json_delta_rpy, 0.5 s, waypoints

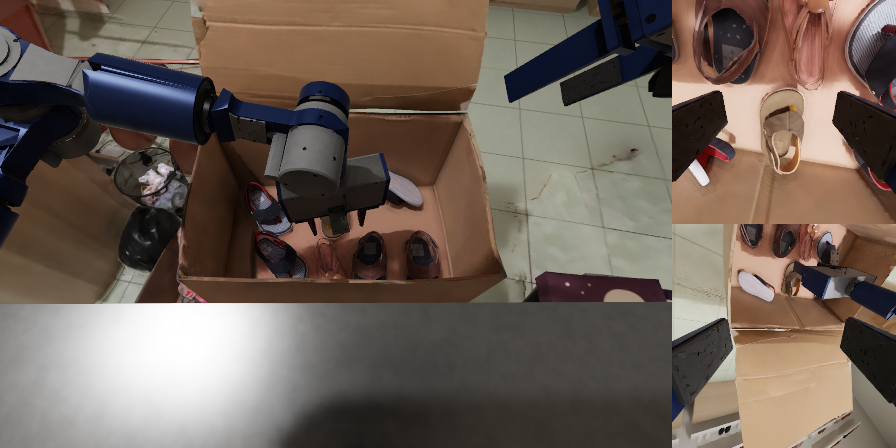R 384 -213 406, 31 45 -84, -32 88 35, 86. L 391 -2 99, 10 -5 -99, -18 98 -6, 80. Base. Head 0 63. Camera 119 0 628, 45 0 -89, 0 -100 0

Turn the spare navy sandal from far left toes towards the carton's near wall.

{"right": {"rotation": {"roll": 0.0, "pitch": -0.1, "yaw": 0.1}, "grip": 0.99}, "left": {"position": {"x": 64.8, "y": 150.7, "z": -36.6}, "rotation": {"roll": 5.1, "pitch": -7.0, "yaw": 30.8}}, "head": {"pan": 0.0, "tilt": -0.2}}
